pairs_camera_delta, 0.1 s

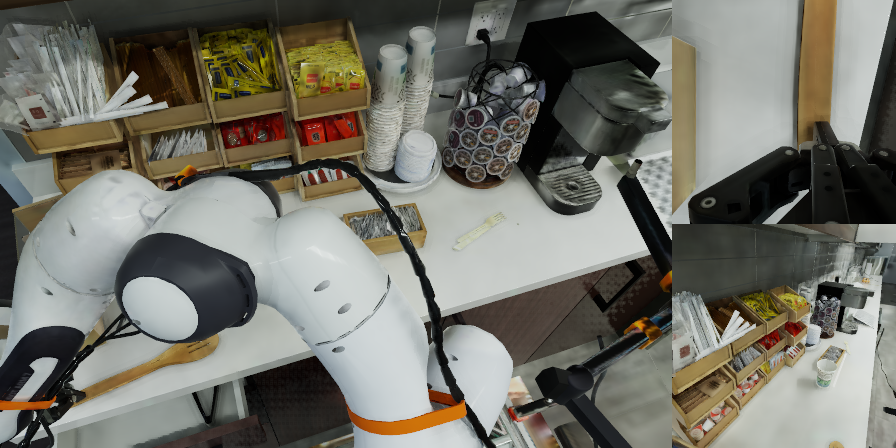R -481 321 862, 23 48 85, 47 71 -53, 0. Camera 904, 1 -61 -79

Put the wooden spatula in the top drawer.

position x=-1 y=-1 z=+1 rotation rx=-0.3 ry=+0.1 rz=+0.1 grip=+39
